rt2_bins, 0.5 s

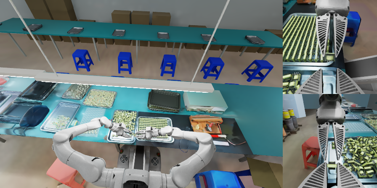R 409 46 105, 2 88 -47, 100 -3 -2, 23. L 410 102 92, 1 -70 -71, -100 -4 2, 31. Camera -93 -12 1260, 68 3 -74, 7 -100 3

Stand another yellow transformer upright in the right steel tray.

0 129 91 129 90 154 46 218 128 164 127 169 154 211 189
